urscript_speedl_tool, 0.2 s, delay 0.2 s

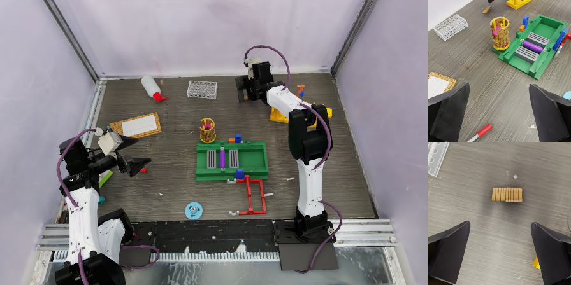R 126 854 724, -20 67 72, 96 0 27, 83. L -260 732 397, 79 17 59, 59 6 -80, 81. Camera 950, -3 87 50, 100 3 0

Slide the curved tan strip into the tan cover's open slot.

speedl(in_tool([0.019, 0.004, 0.045, -0.02, -0.05, 0.00]), a=5) # right
rq_move(14) # right
speedl(in_tool([0.001, 0.001, -0.003, 0.01, 0.00, 0.01]), a=5) # left
rq_move(20) # left
